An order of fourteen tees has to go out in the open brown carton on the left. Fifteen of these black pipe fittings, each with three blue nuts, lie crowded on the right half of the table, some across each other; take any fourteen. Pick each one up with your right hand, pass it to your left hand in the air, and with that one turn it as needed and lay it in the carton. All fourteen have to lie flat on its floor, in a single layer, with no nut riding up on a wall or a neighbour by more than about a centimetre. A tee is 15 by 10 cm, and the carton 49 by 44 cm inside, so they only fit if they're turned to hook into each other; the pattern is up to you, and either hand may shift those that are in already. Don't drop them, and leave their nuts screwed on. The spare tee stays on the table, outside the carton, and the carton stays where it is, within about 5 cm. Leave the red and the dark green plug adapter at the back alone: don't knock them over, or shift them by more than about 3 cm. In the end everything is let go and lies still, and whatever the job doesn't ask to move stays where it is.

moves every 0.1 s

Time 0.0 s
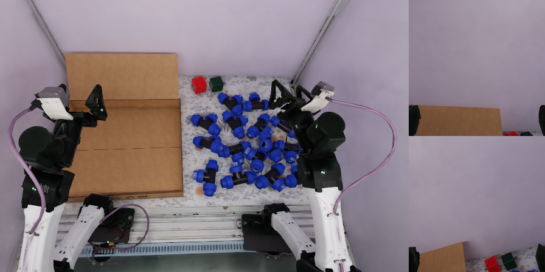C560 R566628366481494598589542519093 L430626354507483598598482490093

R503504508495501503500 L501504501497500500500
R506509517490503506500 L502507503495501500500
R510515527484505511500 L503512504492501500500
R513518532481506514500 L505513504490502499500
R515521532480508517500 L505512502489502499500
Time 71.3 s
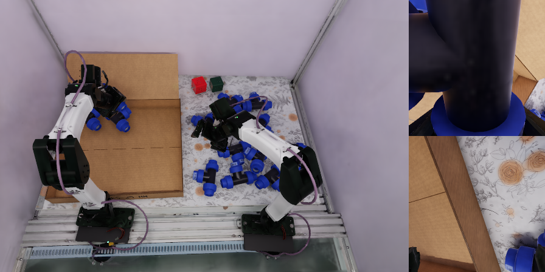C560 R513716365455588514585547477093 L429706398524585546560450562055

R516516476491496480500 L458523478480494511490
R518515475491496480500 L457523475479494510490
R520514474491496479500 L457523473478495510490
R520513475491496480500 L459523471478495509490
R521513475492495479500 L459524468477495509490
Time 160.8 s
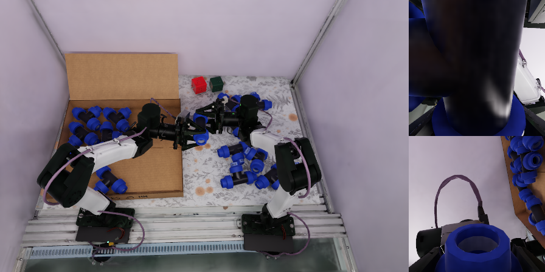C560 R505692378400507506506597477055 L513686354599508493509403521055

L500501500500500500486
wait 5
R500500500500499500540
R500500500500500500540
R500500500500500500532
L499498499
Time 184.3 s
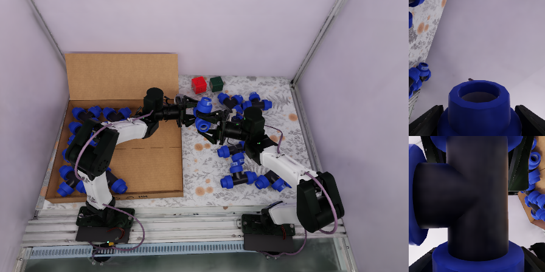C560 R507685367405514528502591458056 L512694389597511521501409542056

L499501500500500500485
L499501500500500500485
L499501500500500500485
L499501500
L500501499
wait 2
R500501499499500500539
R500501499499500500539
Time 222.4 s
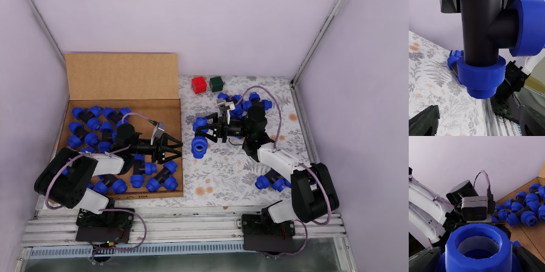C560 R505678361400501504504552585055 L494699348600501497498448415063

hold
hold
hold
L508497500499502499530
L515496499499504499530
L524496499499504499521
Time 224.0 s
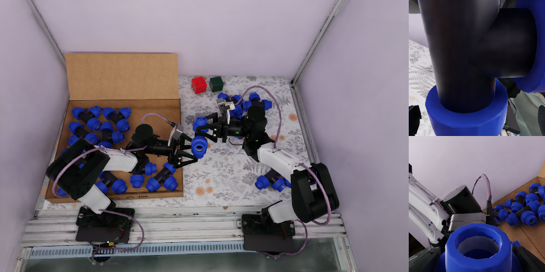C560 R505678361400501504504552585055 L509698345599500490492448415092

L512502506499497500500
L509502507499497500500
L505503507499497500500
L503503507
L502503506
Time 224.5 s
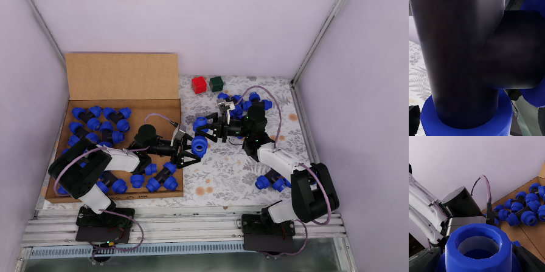C560 R505678361400501504504552585055 L511698346600500491492448415092

L502503506
L502503505
L502502505
L501500504
L501498502
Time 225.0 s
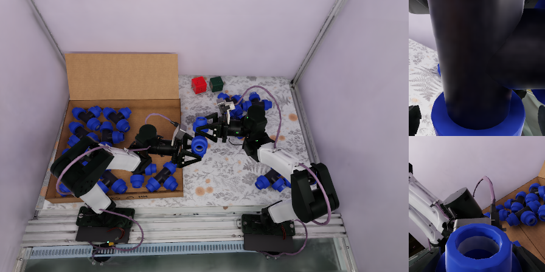C560 R505678361400501504504552585055 L511699347600501492494447415092

hold
hold
hold
hold
L500501499500500500460
L500501499500500501460
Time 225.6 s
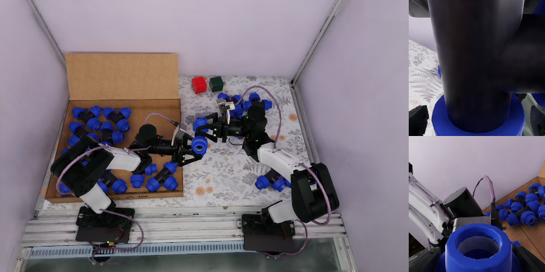C560 R505678361400501504504552585055 L511698347600500493494447415068

L500501499500500500460
L500501499500501501485
L500501499500501501486
L500501499500500501486
L500501500500500501486
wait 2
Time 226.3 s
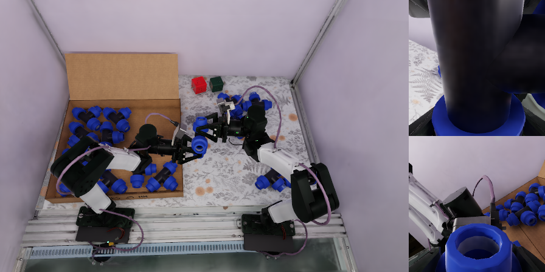C560 R505678361400501504504552585055 L511698347600500493494447415055

hold
hold
R499500500500500500540
R499500500500500500540
R499500500500500500532
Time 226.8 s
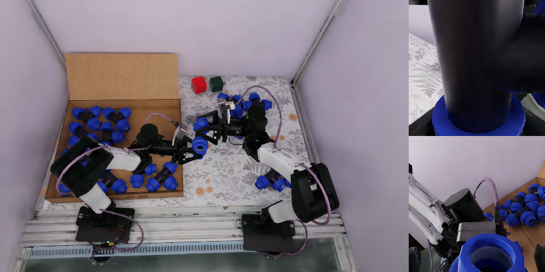C560 R505678361400501505504552585091 L511700347600503493496445417055

L499494500502500497490
L499492500504500496490
L499491500504500496490
L499493500503500497490
R515501499 L485495500
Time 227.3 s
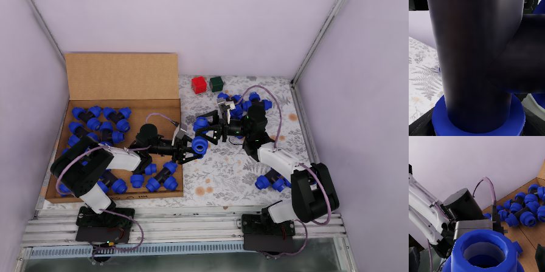C560 R505678361400501505504552585092 L511699347600501493495447415055

R530501498 L471498501
R529501497 L472499499
R531506506497503498500 L475499510497497502490
R527512514493504496500 L484499518494495505490
R527517521489506495500 L485502524492493508490
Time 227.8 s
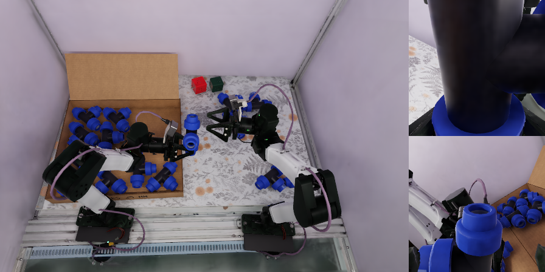C560 R516676365401500511510551586092 L503698351600502498499446416055

R526517533488510494500 L489505532490490511490
R519517538488511493500 L494505534490489512490
R513520539487511492500 L497508531490489512490
R512529542485514490500 L496513531488488515490
R513534544484516488500 L495515531488487517490
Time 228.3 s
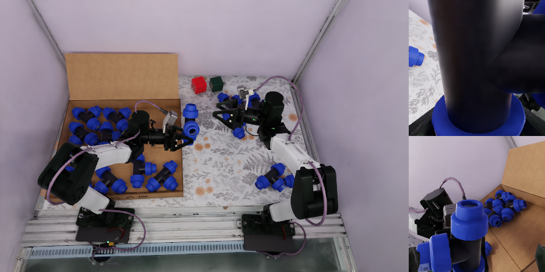C560 R522676378403509525525557578093 L502699362599514509516439422055

R513534539485514488500 L494513527490488515490
R514537539485515486500 L492515525491488517490
R516541538484515484500 L489518523490488519490
R514538529486512486500 L490515518492490517490
R516542528485511483500 L487516516492490519490
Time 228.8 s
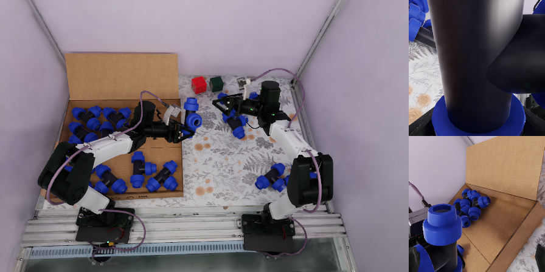C560 R525683393412526539546561565093 L501703370592533520537437431055

R518547526484511480500 L485521513491490521490
R520549526484511477500 L481523511490491525490
R522554522483511475500 L479523509490492527490
R524557513481509473500 L476527503489494529490
R526557508481507472500 L474532497488495530490
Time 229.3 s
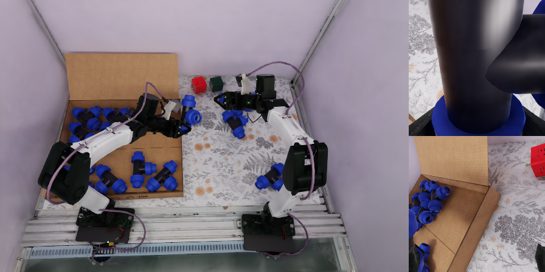C560 R530693403426549545567555550093 L497706375580553527557444439055

R526554502481504471500 L470535491487496531490
R526553496481502471500 L468534487487498532490
R526551489480499471500 L467530484487500532490
R525549484480497471500 L467526481488502531490
R525546479479495471500 L465524478488503531490
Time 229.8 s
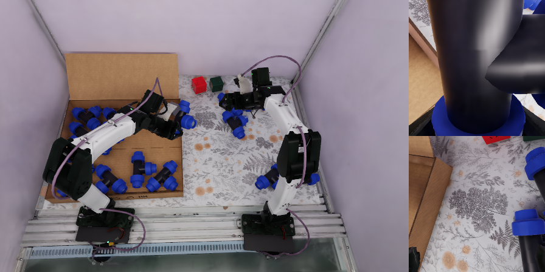C560 R540707406451579538586535537093 L486714374555581523577463448055

R525543475479494471500 L462523476487504531490
R526540472478492472500 L461521475487505532490
R527538470478491472500 L460519474487506532490
R526534469478490474500 L460517473487507530490
R524531469479490476500 L462514473487507528490
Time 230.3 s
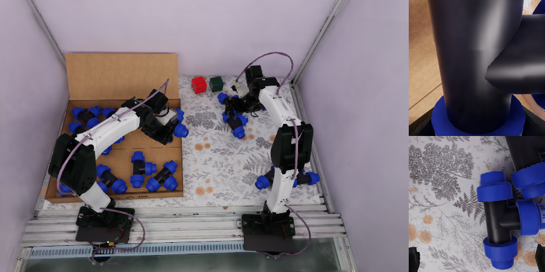C560 R548716402476595521591514538093 L476719369527595514583484446055

R521526470481490480500 L466511476488507524490
R518523473483491483500 L472511478489506520490
R514521475485492487500 L476511480489505517490
R511520478486493489500 L480510482490504514490
R509519480487494491500 L482510484490504513490
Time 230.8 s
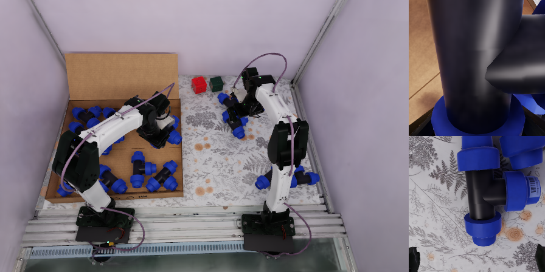C560 R554720398492599510590503544093 L469721366510599508582496442055

R508518481488494492500 L484508485491504512490
R507518482488494492500 L484508485491504512490
R507517482488494493500 L485507484491504511490
R504516484489495494500 L487506485492503509490
R503514485490496496500 L489504486492502507490
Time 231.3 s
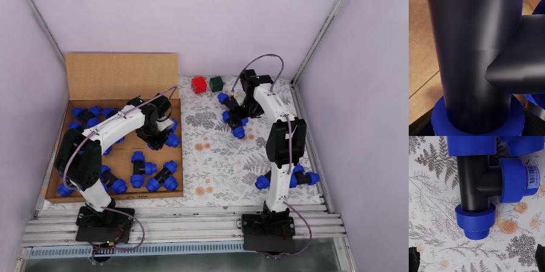C560 R556722396498600505588499547093 L466723365504600506580500440055

R501511486491497497500 L490503487492501506490
R500510487492497498500 L491503486492501506490
R500510487492498498500 L491503486492501506490
R500511487492498499500 L491503487492501506490
R500510488493498499500 L492503488493501505490
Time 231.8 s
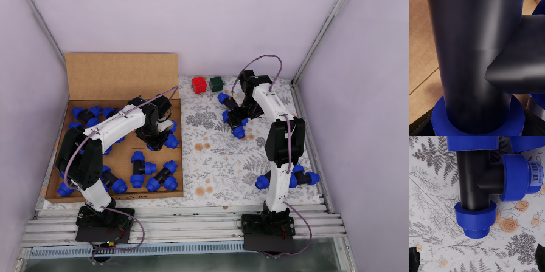C560 R556724395499600503588499548093 L465724364501600503580501439055

R500507490494498499500 L494501490495500504490
R500504493497499500500 L496500492496500502490
R500502496 L497499495
L499499498
hold
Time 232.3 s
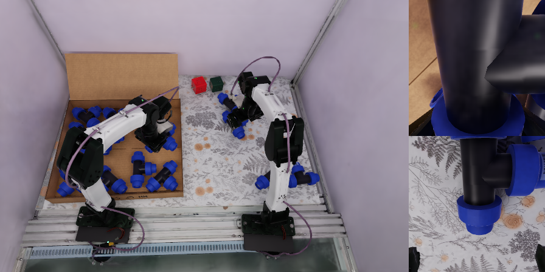C560 R556725394500600499587500549093 L464724362498600499579501439055

hold
hold
hold
hold
R500498501
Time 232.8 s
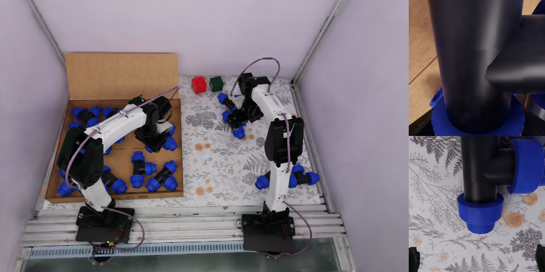C560 R556725393500600498587501549093 L464724362498600499579501439055

R500498501
R500498501
R500497501
R499505503501499500494 L503508501500501499490
R498513504501498500494 L505515502
R498521504501498500495 L504523502
R498527504 L502529501
R498529505 L500532498
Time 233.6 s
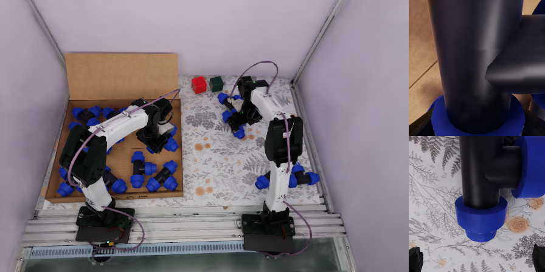C560 R556730392501600497587501550087 L465729363499600499579500439055

R498531506 L500532498
R498530507 L501530500
R498529507 L501527500
R498527506 L501523500
R498520506 L500517499
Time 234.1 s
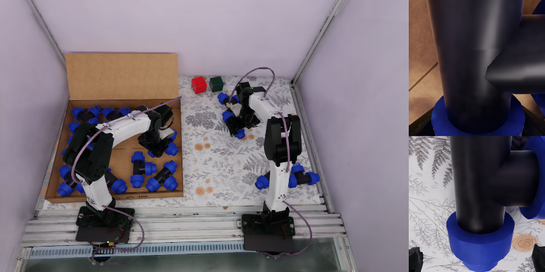C560 R556738393500600498587500550087 L465737363499600499579500439055

R498518505 L500515499
R498516504 L499514498
R499518502 L499516496
R499519501 L498516495
R499520501 L498516495
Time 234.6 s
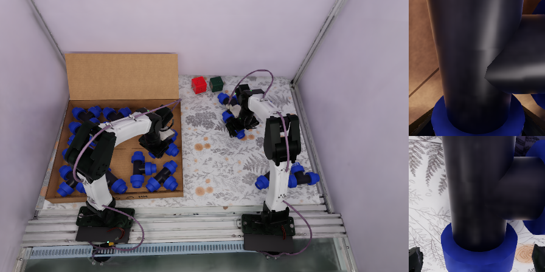C560 R556741393500600500587500550087 L465740363499600499579500439055

R499518502 L498515496
R499515501 L498512496
R499512501 L498510495
R499510501 L498507495
R499509500 L497507495
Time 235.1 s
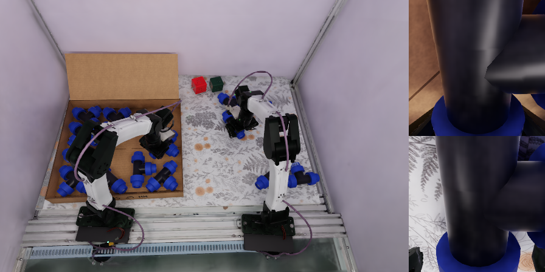C560 R556744394500600500586500550087 L465742364500600500579500439055

R499509500 L497507494
R499508500 L497507494
R499506500 L498505495
L499503497
hold
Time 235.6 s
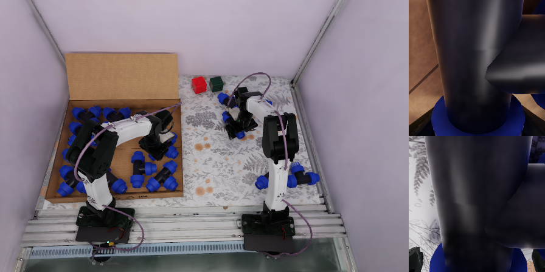C560 R556746393500600498586501551087 L465744362499600499579500439055

R499498500
hold
hold
hold
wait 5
R500498500501500500460 L499500499500501500514
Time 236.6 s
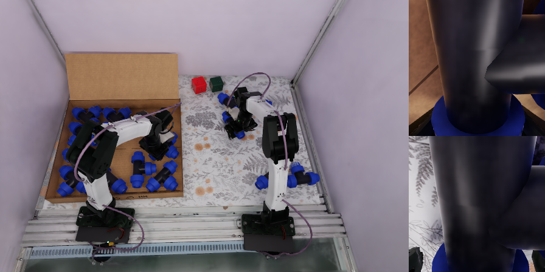C560 R556746393500600498586501551081 L465744362500600499579500439055

R500498500501500500460 L499500499500501500508
R500498500501500500467 L499500499500501500507
R500498501501500500487 L500497502
R500498501501500500487 L501496503
R500498501501500500487 L501496503
R500498501 L501497503
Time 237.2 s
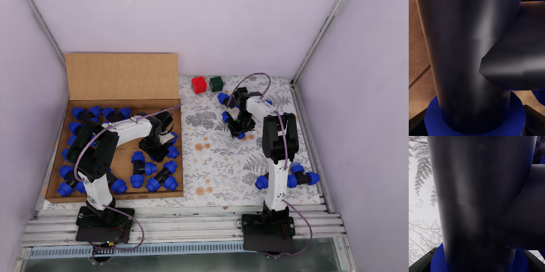C560 R556746393501600498586500551055 L465745361499600498578499438063

R500488501 L500483503
R500478500 L500469503
R500463501 L504451505502498497500
R499449503 L506438506502497495500
R491439509506502505490 L511446506502494490500
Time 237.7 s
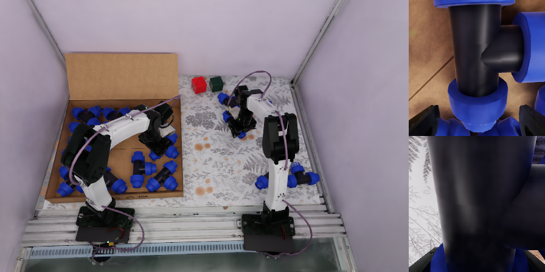C560 R556741393501600496586501551055 L467732365503600503578500437063

R484436510510504508490 L516458504501491485500
R484449507509505508490 L513477499499491487500
R476459507510507513490 L516482504499490484500
R469466510512509517490 L521479511501488480500
R462470514515510522490 L527475517504487475500
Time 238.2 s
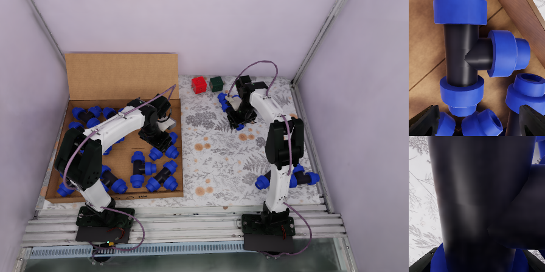C560 R550728394491599506588505547055 L471724365516599504582489444063

R457469516517510525490 L531470522506487472500
R454468518518510528490 L533468523507488470500
R453467520519509530490 L533469522506489469500
R452467519519508531490 L532469521505491469500
R451465519519506532490 L531469520504492469500
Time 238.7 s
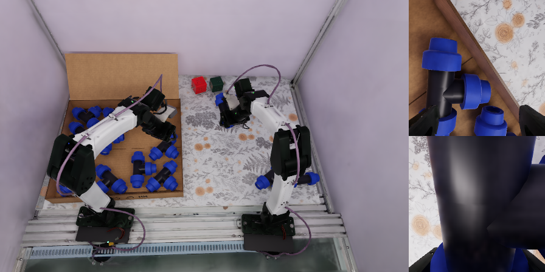C560 R537723394468592521589522540055 L480715371543589515582468452063

R450461517519504533490 L530467519504494468500
R450457516519502534490 L529465518505495468500
R451454511518500535490 L527463516505497467500
R452452508518499535490 L526459515506498467500
R454450501518497536490 L524456514506500466500
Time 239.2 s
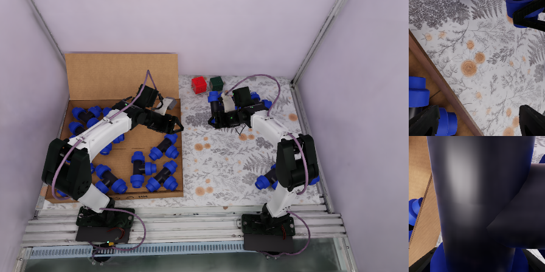C560 R525719392445577532582542540055 L487707376565573521573448455063

R455448496518495536490 L522454512507502466500
R458446489518492536490 L520452508508504467500
R459444486518490536490 L517451504508506467500
R463444479518487535490 L514451499509509469500
R467445474517486533490 L511452495509511470500
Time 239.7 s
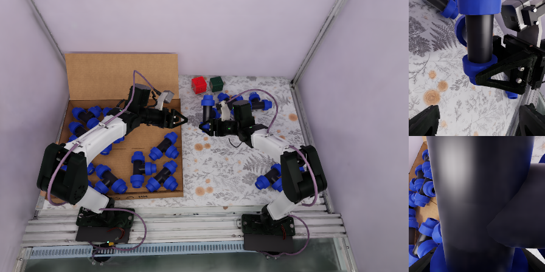C560 R513713381420550534560564547055 L493695378586545523550429450063

R474449480516487527490 L508460495508510476500
R478449477516487525490 L505463491509511478500
R481451473516486525490 L503465487509512479500
R484457470515486523490 L501468486509512481500
R487460464514485522490 L499470483509513482500
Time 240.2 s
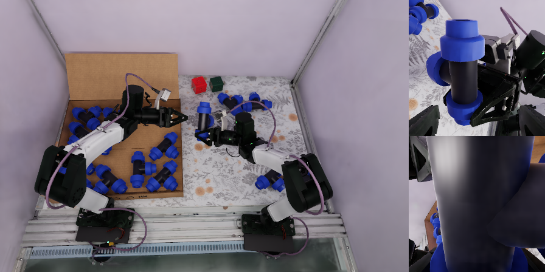C560 R508708369408529526539573557055 L495687375596524516529424442063

R489460463514484521490 L498472480510514483500
R491461462515485519490 L496475478510514484500
R492463471514487516490 L496479482509511488500
R493465476514489514490 L498481483509510490500
R495469480513490513490 L499484484508509491500
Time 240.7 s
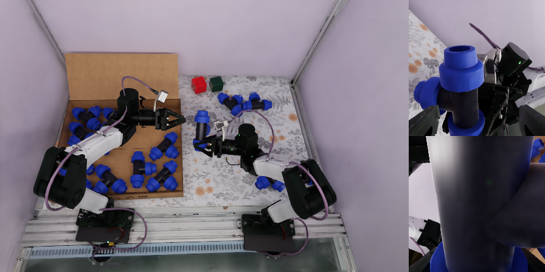C560 R506704357402515515521574564055 L495683370599510507512426434063

R496474480512491511490 L499488483507509493500
R496476481511492510490 L499491484506508494500
R496476485511493509490 L500491486506507495500
R497476488510494509490 L500492487505507495500
R497477490510495508490 L500493488504506496500
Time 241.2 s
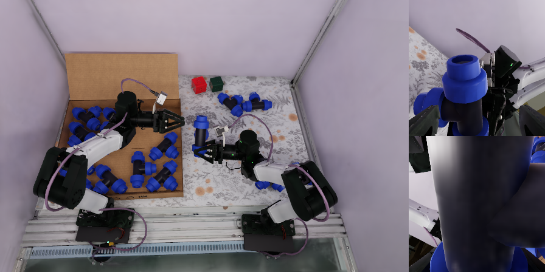C560 R505703351401509509513574566055 L495681366600505502505428431063

R498479490509495508490 L499494489504506496500
R498480490509495507490 L499496489504506496500
R498480491509495507490 L500497490503505497500
R498481495509496506490 L500497492502504498500
R498481497509497506490 L500498494502503498500
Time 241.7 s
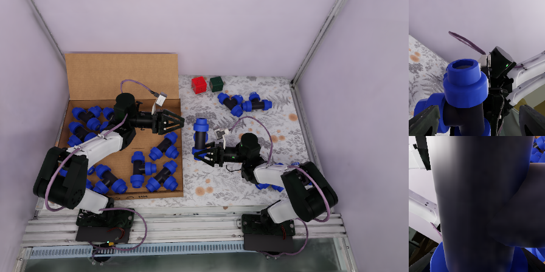C560 R505702347400506506508573568055 L495680364600502498500430428063

R498482499508498505490 L500499495501503499500
R498483500508498505490 L500499495501503499500
R498484500507498505490 L500499495501503499500
R498484500507498505490 L500499496
R498486500507499504490 L500500497
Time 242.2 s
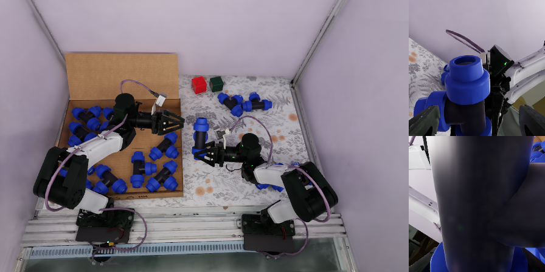C560 R505700347400504505506571570055 L495679363600501496498432427063

R498489501505499503490
R499492502504500502490
R499495502
R499496503 L501502501
R499498503 L501502501
